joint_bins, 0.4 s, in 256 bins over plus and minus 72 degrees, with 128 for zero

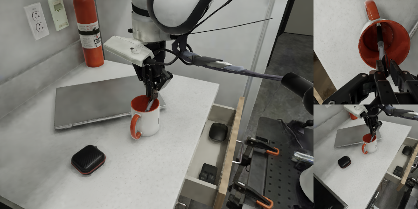R joints -7 2 10 -130 0 132 112, 519 26 299, 0 0 -100, 95 -33 0, 13. Camera 279 499 667, 34 -71 -61, -90 -43 0

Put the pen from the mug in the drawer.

127 114 124 135 130 108 121 0
